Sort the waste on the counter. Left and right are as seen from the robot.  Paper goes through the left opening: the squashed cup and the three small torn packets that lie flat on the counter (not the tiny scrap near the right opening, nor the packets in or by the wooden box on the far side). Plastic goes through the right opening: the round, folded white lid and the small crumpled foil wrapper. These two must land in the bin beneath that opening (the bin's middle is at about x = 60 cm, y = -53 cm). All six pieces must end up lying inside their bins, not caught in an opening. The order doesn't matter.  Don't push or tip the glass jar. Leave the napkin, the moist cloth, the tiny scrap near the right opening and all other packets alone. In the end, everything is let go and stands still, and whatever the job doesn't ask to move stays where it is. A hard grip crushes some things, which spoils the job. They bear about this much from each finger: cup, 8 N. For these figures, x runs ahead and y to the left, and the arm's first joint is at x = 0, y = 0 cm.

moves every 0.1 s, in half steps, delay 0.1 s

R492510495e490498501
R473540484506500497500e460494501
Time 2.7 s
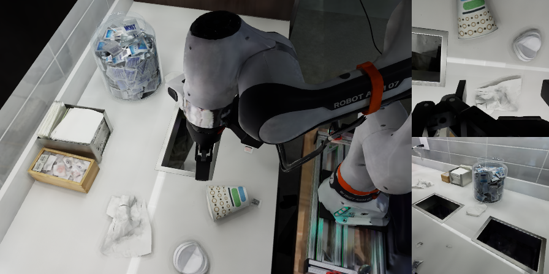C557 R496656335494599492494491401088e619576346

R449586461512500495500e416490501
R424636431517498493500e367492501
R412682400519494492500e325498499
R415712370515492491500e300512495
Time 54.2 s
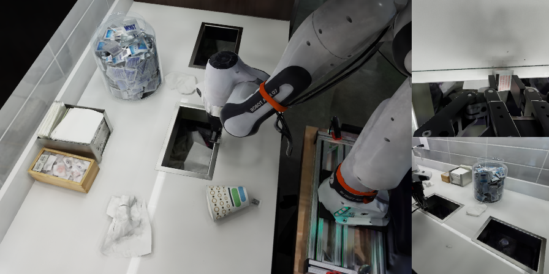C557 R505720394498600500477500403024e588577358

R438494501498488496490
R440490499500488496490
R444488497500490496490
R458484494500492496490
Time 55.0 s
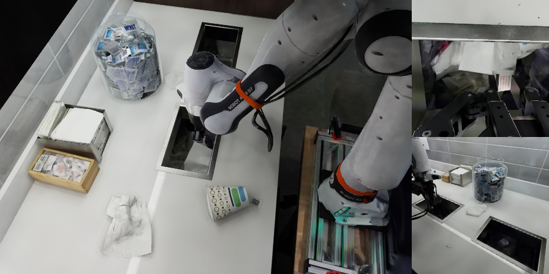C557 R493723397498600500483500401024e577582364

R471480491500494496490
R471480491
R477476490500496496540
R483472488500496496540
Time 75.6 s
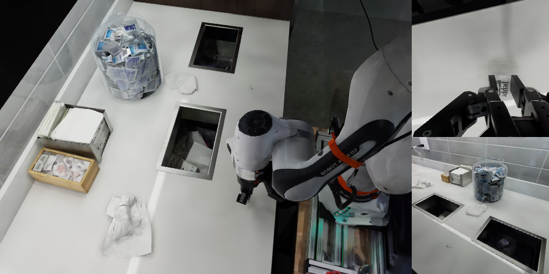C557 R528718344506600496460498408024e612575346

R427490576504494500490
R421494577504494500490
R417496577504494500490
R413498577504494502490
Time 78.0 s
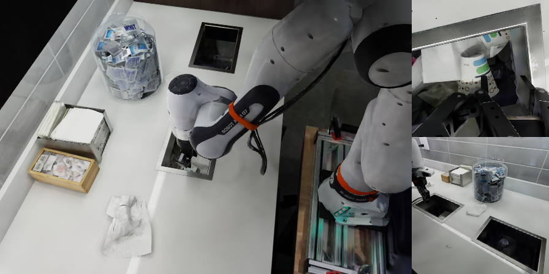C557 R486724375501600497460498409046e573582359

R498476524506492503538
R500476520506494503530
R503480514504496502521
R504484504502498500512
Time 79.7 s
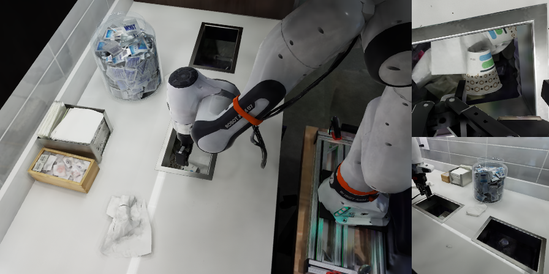C557 R487717378501600500463500407089e578580358

R537392491
R545404488
R535440487
R523472488
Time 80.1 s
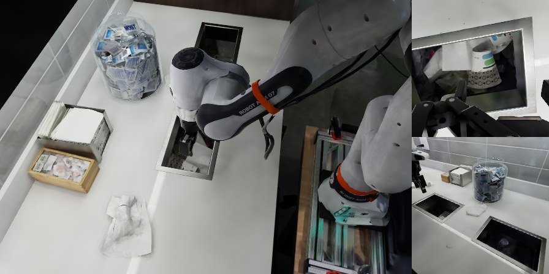C557 R491702378501600501463502407089e590577354

R509494491
R501506492
R497508494
R495506494
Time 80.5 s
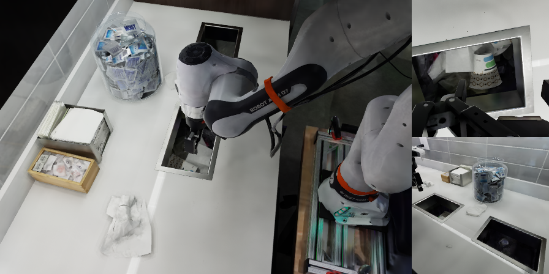C557 R494699378501600502463502407089e595576353

R492504495
R492504497
R492504499
R492504501
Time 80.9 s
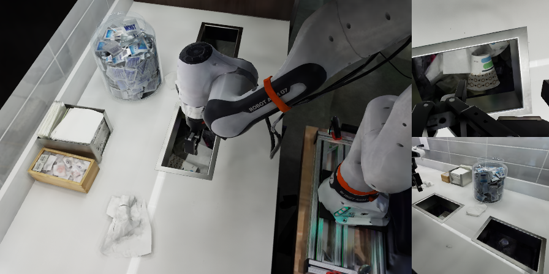C557 R494699377501600500463500407089e595576353

R492504501
R492502501
R492500501
R492498501
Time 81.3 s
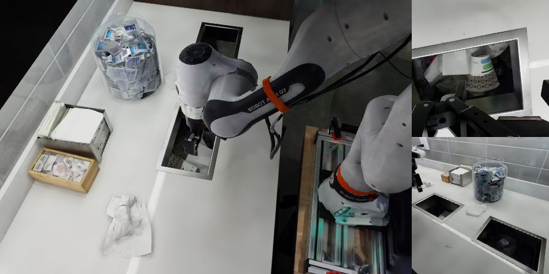C557 R494700377501600499463500407089e594576353

R494498501
R496498502
hold
hold
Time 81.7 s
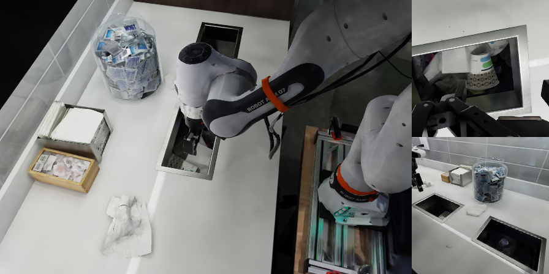C557 R493700377501600500463500407089e594576353

hold
hold
hold
hold
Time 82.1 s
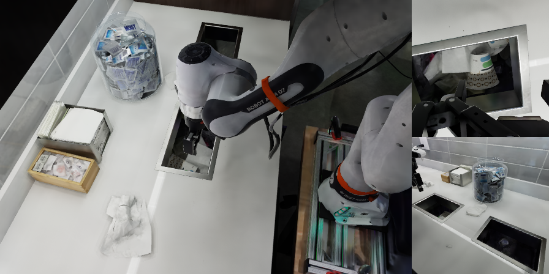C557 R493700377501600500463500407089e594576353

hold
hold
hold
hold
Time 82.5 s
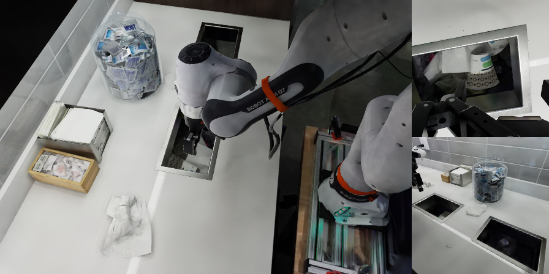C557 R493700377501600500463500407089e594576353

hold
hold
hold
hold
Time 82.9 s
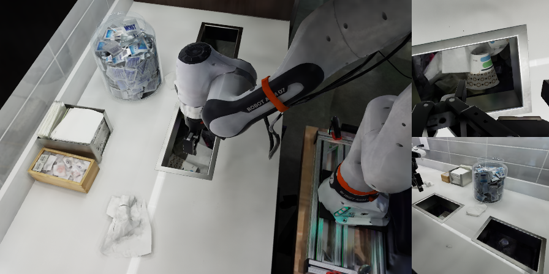C557 R493700377501600500463500407089e594576353

done
